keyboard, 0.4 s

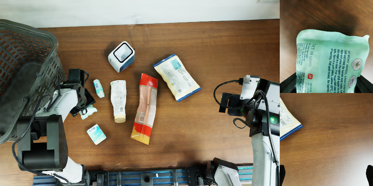R 344 705 246, 10 83 55, 99 -4 -12, 97. L -252 886 285, -12 98 13, 79 1 62, 62. Camera 919, 0 93 36, 100 0 0

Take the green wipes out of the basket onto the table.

L> f1 x40
